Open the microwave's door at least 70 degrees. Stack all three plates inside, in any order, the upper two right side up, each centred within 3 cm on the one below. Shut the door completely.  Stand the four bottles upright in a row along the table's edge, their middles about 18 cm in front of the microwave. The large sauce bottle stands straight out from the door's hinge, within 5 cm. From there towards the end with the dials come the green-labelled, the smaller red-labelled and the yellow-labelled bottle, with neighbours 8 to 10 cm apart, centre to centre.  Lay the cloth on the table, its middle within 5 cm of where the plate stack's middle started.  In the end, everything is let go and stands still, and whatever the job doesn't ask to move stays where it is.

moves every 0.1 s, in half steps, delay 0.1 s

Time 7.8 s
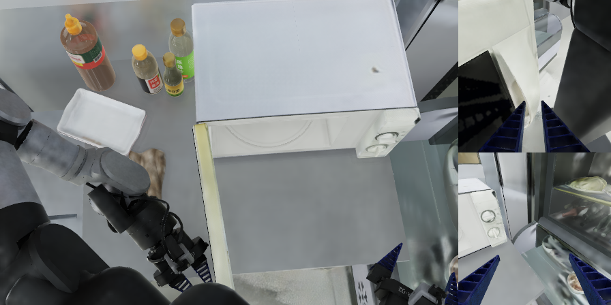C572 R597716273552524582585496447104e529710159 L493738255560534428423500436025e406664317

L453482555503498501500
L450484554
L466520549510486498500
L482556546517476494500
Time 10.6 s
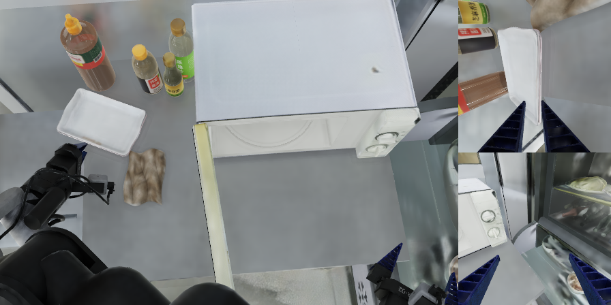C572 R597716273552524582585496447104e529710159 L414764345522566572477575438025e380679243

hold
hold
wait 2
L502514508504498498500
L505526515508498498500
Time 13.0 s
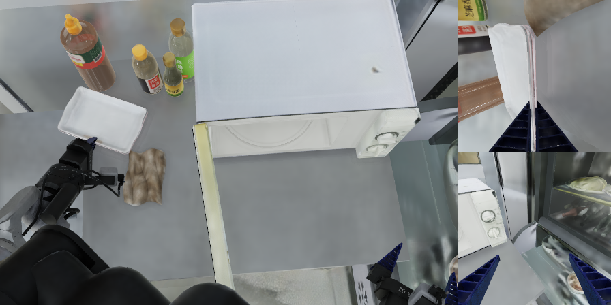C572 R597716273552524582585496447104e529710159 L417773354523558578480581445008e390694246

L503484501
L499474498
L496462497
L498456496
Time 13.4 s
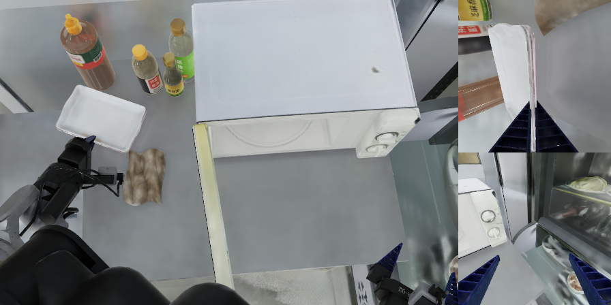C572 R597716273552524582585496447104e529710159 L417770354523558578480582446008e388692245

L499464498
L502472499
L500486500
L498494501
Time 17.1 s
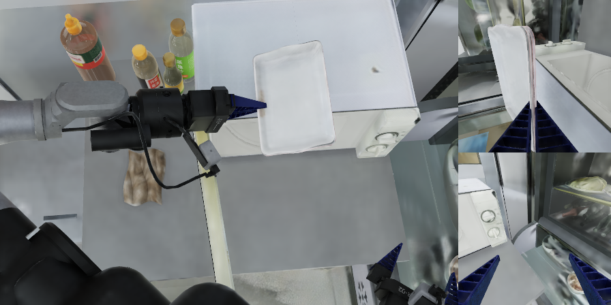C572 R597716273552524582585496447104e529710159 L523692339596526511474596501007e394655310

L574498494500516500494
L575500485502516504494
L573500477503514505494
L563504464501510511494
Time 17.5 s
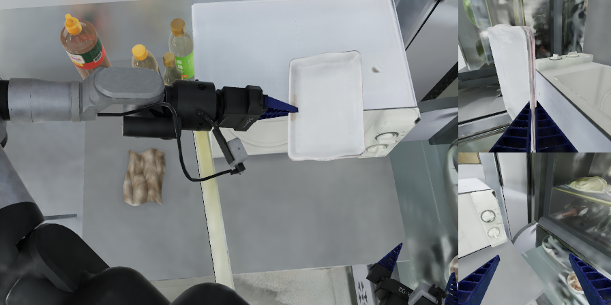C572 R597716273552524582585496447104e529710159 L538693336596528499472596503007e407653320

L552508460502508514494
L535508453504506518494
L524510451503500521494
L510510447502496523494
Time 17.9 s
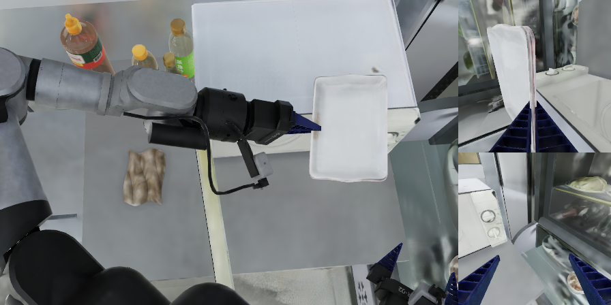C572 R597716273552524582585496447104e529710159 L547696327592539495461592505007e420643325

L500512445503496525494
L492518431504492531494
L484524424504484536494
L479530428502478532494
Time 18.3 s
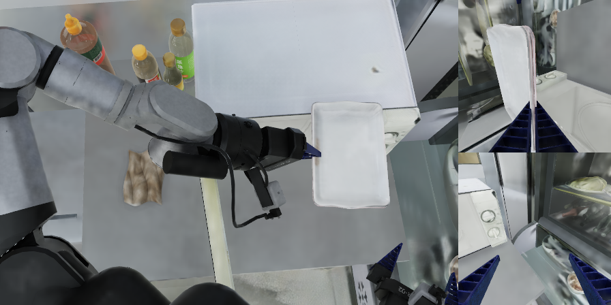C572 R597716273552524582585496447104e529710159 L545700315581558502442581500007e431630325

L477536442498472529494e585496502
L477546460497460526494e598518502
L477552471497452521494
L473562490495444518494
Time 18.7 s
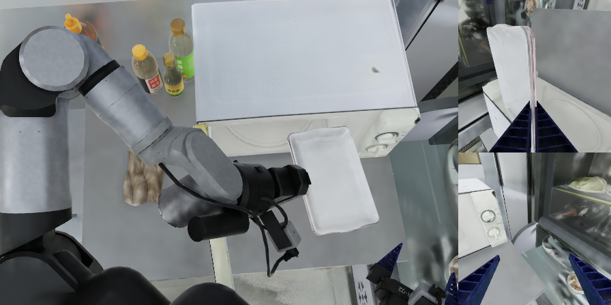C572 R597716273552524582585496447104e529710159 L539710304563575520428566479007e450629324

L475566507495438513494
L475568527497436508494
L478568537500438504494e563576484
L478570557504438500494e544580486
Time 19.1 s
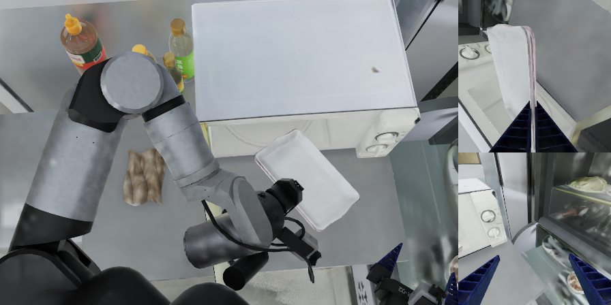C572 R597716273552524582585496447104e529710159 L533724306542581541440559446007e469638321

L480572565505438497494
L484566583512444497494
L487564595516450497494
L489556600521456497494
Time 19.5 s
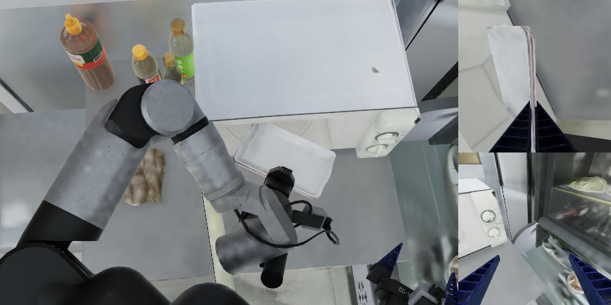C572 R597716273552524582585496447104e529710159 L530738319523578558469563428007e477653318

L491550599523462498494
L493542598525468497494
L494538596525472497494
L494536591522476501494
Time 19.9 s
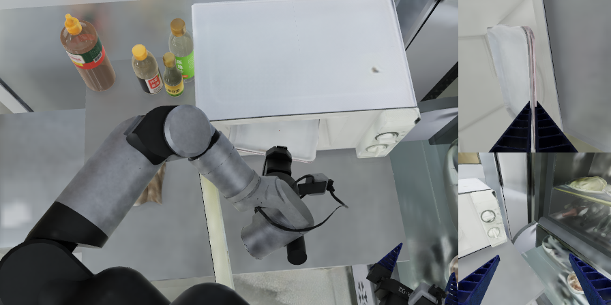C572 R597716273552524582585496447104e529710159 L529749338508568573489573433007e481664313

L494534587521478501494e509564467
L495530573516484501494e502562471
L491532557509488500494
L495524542507494501494
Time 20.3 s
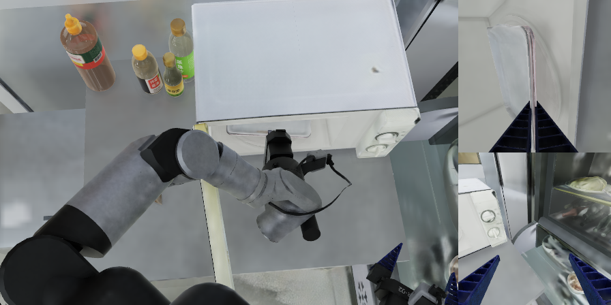C572 R597716273552524582585496447104e529710159 L528757353498560580497580440007e483675307

L496516533507498501494
L496508520
L496498511
L499494507
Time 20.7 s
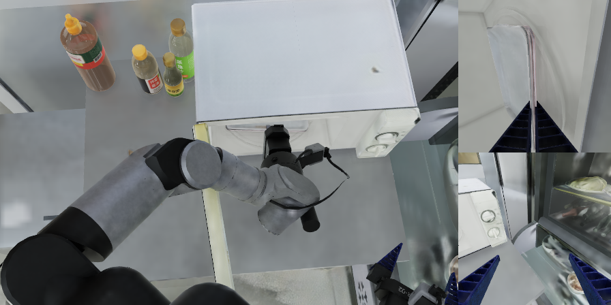C572 R597716273552524582585496447104e529710159 L528761358497559581499581441007e483679304

L501494506
L501494506
L499494507
L498494505
L500496504
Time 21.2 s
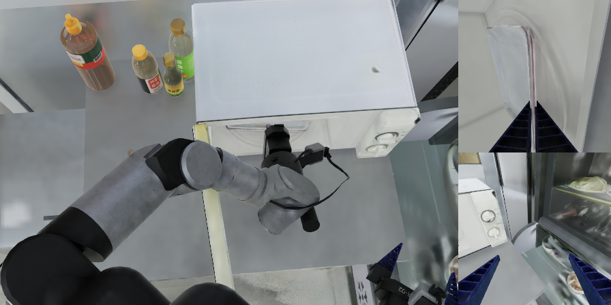C572 R597716273552524582585496447104e529710159 L528761358497558582498582442007e483679304

L501496502
hold
hold
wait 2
L500500500500500500518
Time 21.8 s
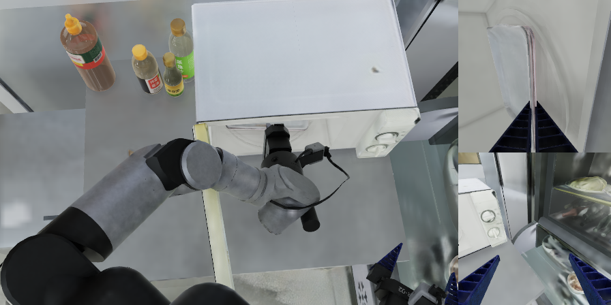C572 R597716273552524582585496447104e529710159 L528760358497557582498582443007e483679304

L500500500500500500518
L500502500498500501513
L499504498
L499506498
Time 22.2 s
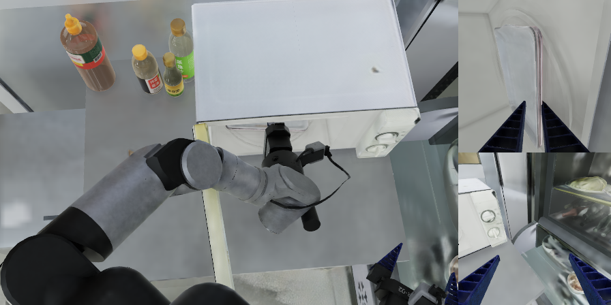C572 R597716273552524582585496447104e529710159 L528760359497557582498582443024e483679304

L499504498
L499504498
L499494483
L501486469
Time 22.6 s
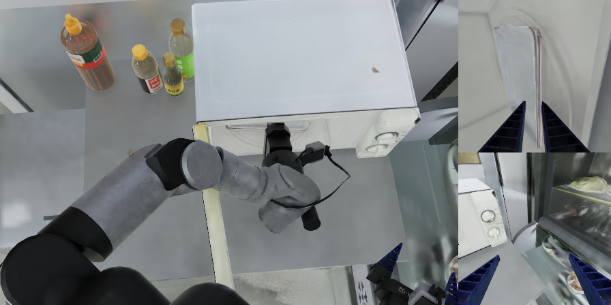C572 R597716273552524582585496447104e529710159 L528760358497557582498582443024e483678305

L511472457498502496500
L516464450497504495500
L543448442491518491500e487468528
L569436435484532485500e479454541
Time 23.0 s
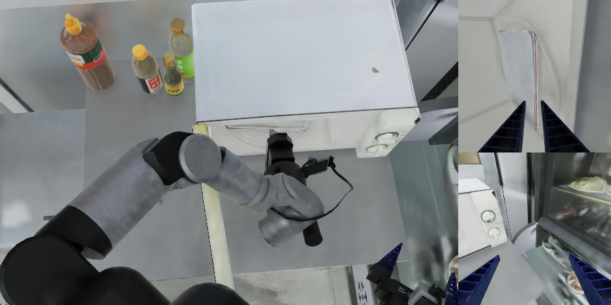C572 R597716273552524582585496447104e529710159 L530754349501559581498581441024e483674307

L580426436482540480500
L583422437483544482500
L575422452486546484500
L568424461486548484500
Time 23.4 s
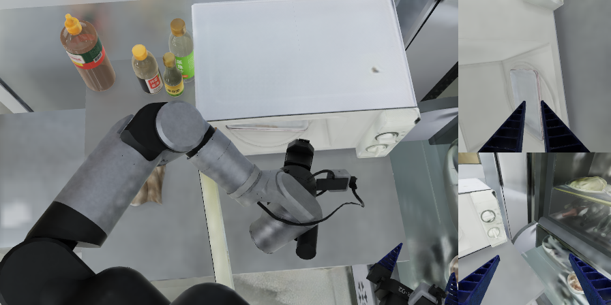C572 R597716273552524582585496447104e529710159 L546739336530567568489574433024e477663316

L555428476491548485500
L550428483494550483500
L534432488493550481500e411468537
L526432490494548478500e404474530
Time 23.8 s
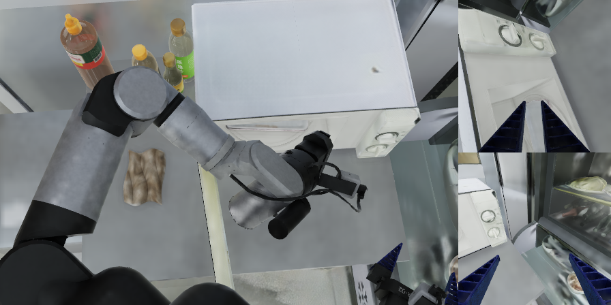C572 R597716273552524582585496447104e529710159 L557724331560565547473571435024e464652324

L502436477492544473500
L487434464490544469500
L464438446484540466500
L448436436480534463500
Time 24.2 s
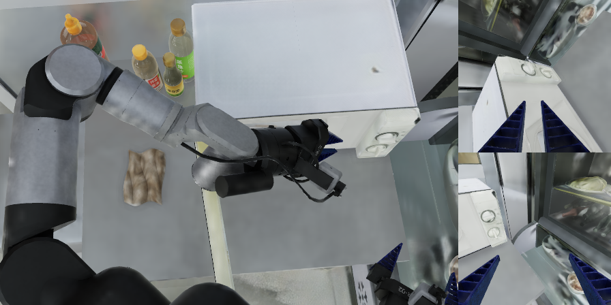C572 R597716273552524582585496447104e529710159 L558709325584551518468574441024e442648328

L439448431478528468500
L436454435477524471500
L440464442479518474500
L444474451481514478500
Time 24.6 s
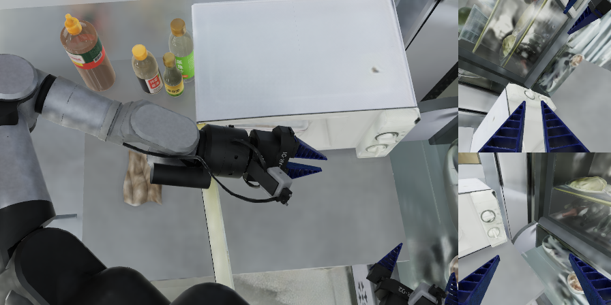C572 R597716273552524582585496447104e529710159 L546697311595530493473572436024e418653324

L445476453480514481500
L443476454478514482500
L429478447472518482500
L416480442467522482500
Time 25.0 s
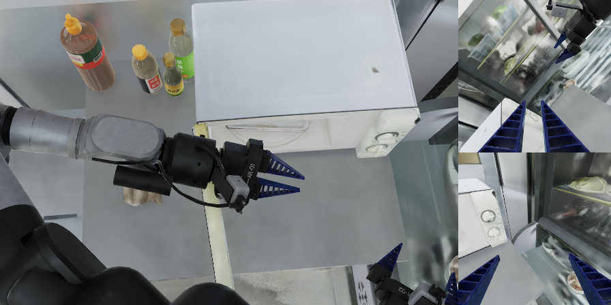C572 R597716273552524582585496447104e529710159 L534692300597513477474565428024e401665313

L399492441463526487500
L391504441461526492500
L384522446462526500500
L381534448463530506500
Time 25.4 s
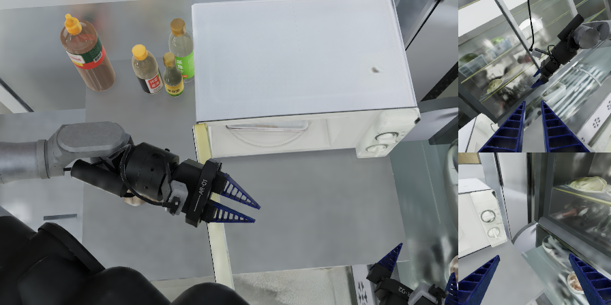C572 R597716273552524582585496447104e529710159 L513690286590495456463547419024e388671299

L384554451466530518500
L389570448470530525500
L419584445479528536500
L447598448491526546500
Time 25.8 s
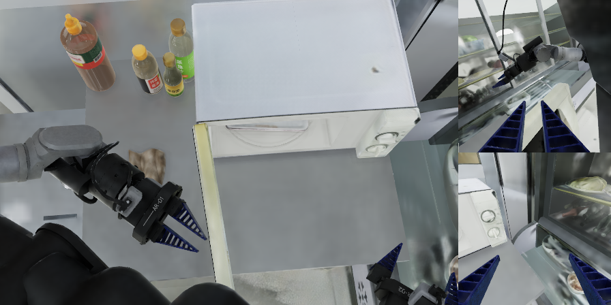C572 R597716273552524582585496447104e529710159 L489702274579495438440521422024e384665296

L482588458503520545500
L507580468512514541500
L515552475513508527500
L515532484509504515500
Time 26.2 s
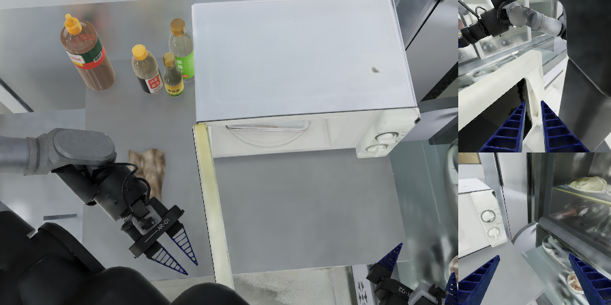C572 R597716273552524582585496447104e529710159 L486720266568520430428502431024e388661303

L509514491503504507500
L503502496
hold
hold
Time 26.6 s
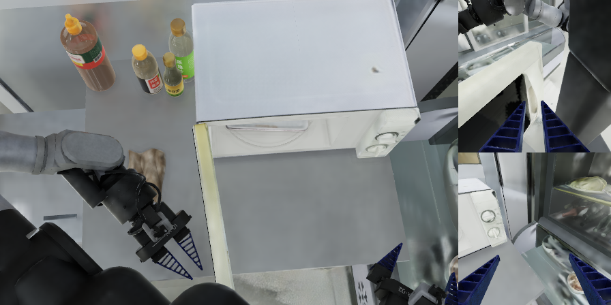C572 R597716273552524582585496447104e529710159 L488722264566526429427500432024e391661305

hold
L519502502500498500500
L537502505500494500500
L565500511502486499500
L583498512500478500500
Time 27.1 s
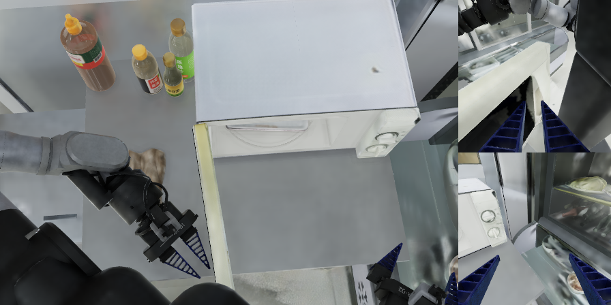C572 R597716273552524582585496447104e529710159 L493723265568526432429499429024e392664306

L600496519499466498500
L606496523499460498500
L606496532500456500500
L602494538502456499500e541538516
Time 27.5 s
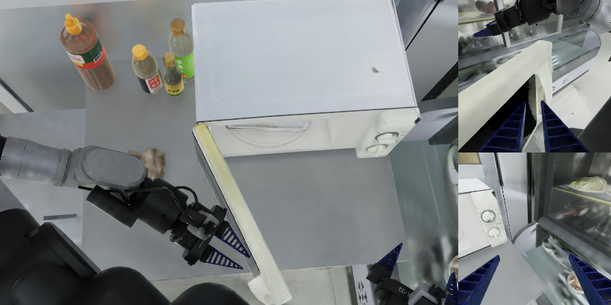C572 R597716273552524582585496447104e529710159 L515723271584527453451499413024e397672308

L597494547501458497500e554532525
L594494553498458496500
L586500566500456500500
L582500572500456500500
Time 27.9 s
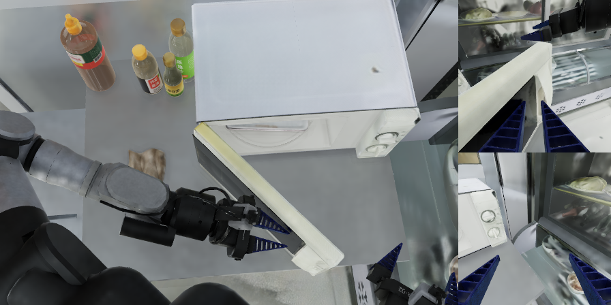C572 R597716273552524582585496447104e529710159 L535723283595526484483500401024e409679312

L575498580500456500500
L568498588500454500500
L558498596502454499500
L552498601502454499500
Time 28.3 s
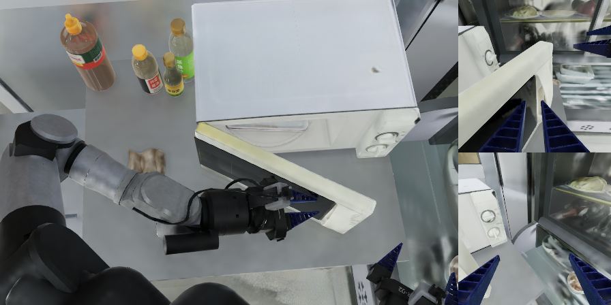C572 R597716273552524582585496447104e529710159 L550723301595526516517500401024e424687314

L542498608500454500500
L534498610500454500500e557544471
L523498595500462500500e545538470
L511502579497468499500
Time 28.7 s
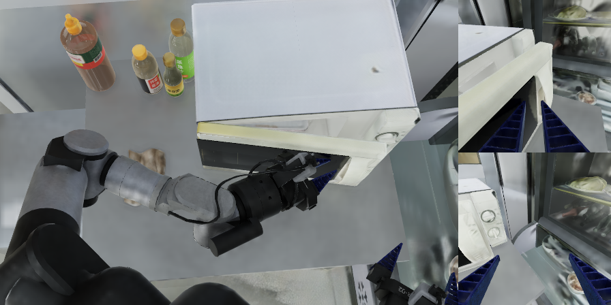C572 R597716273552524582585496447104e529710159 L558722322585526546548500412024e436695310

L504502560500478500500
L504496542502484499500
L502498523500492500500
L501498506
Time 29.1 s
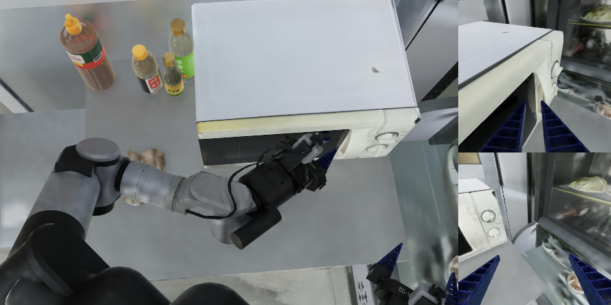C572 R597716273552524582585496447104e529710159 L559723333577526558560500420024e441698307

L496496491
L492494479
L487496464
L485496454
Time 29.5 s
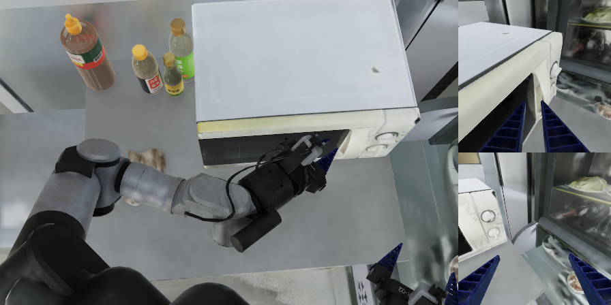C572 R597716273552524582585496447104e529710159 L558722331577526558561500420024e441699307

L488498459
L493498470e497518479
L496500486e498512486
hold
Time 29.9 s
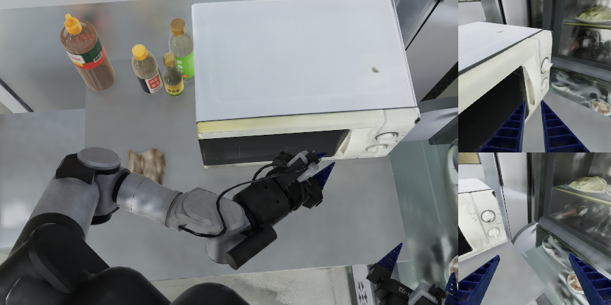C572 R597716273552524582585496447104e529710159 L556721324577526558560500420024e440701304

hold
hold
L482502495501500497531
L467506487501504497531
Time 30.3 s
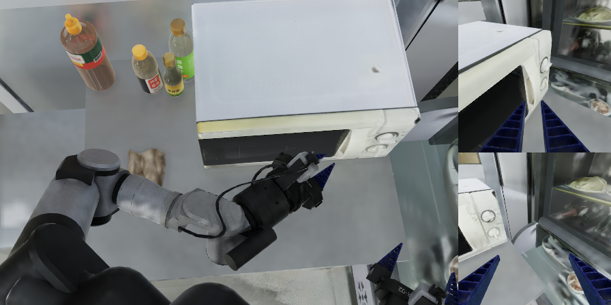C572 R597716273552524582585496447104e529710159 L555721323577526558560500420031e439702303

L441518473499508498518
L421518469499508494500
L394526463499506494500
L378528462498506496500
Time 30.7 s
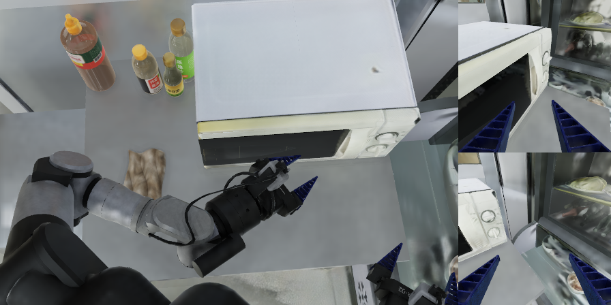C572 R597716273552524582585496447104e529710159 L542723319581521555557498418055e424700301

L370528468497500499500e368470440
L366522479497492499500e376464428
L361522497496482502500
L364518506498478505500
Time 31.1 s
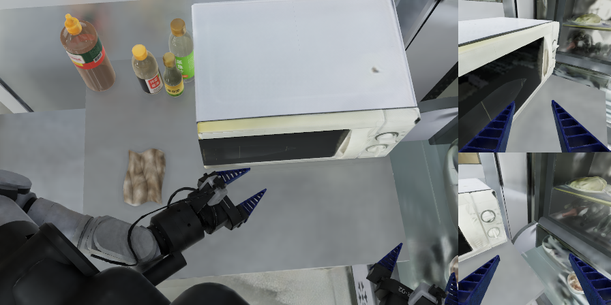C572 R597716273552524582585496447104e529710159 L515727314579520557559496420055e399693290

L367512523498472505500
L369510533499466507500e440452447
L380506554497464508500e454456458
L386506573494464507500
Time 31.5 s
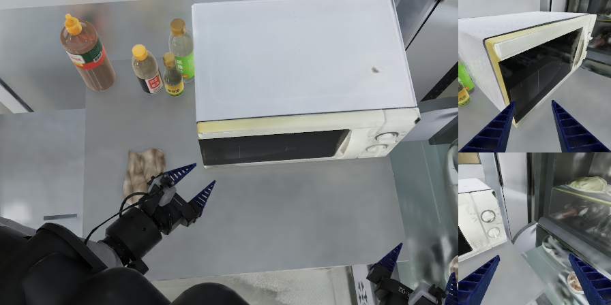C572 R597716273552524582585496447104e529710159 L488729320564523573575498434055e385683282

L409500598496468506500
L428500611496470506500
L453494626497474504500e506486531
L469492632497476504500e514496535
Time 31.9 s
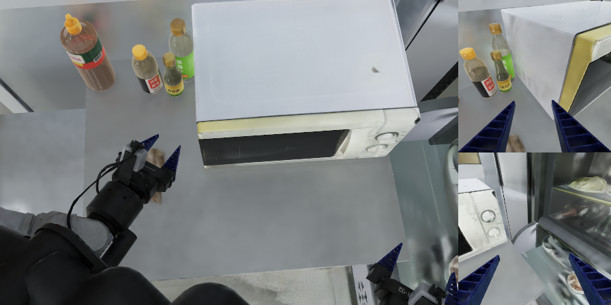C572 R597716273552524582585496447104e529710159 L469731341544530585589499454055e382675285

L477490635497478504500
L483492634497480504500
L494496613499486503500
L500500595501490502500e527518525
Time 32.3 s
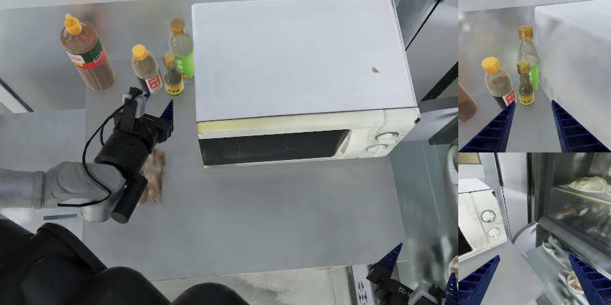C572 R597716273552524582585496447104e529710159 L464731367529534589595500469055e386674294

L502506565e519520513
L503506545
L503506521
L503502505
